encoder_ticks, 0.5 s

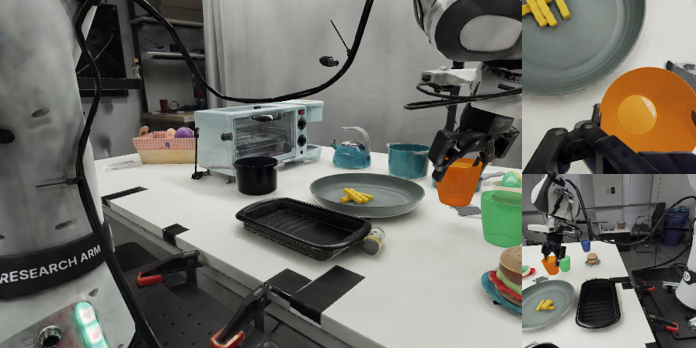R joints -20 28 -5 -108 40 134 70, 620 -205 94, 24 35 -91, 84 -55 1, 77. Camera -60 -392 279, 66 70 -26, 72 -69 -4
1817,2368,1990,824,2505,3568,2841,77

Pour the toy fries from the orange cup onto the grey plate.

1810,2429,1999,855,2518,3582,2825,38
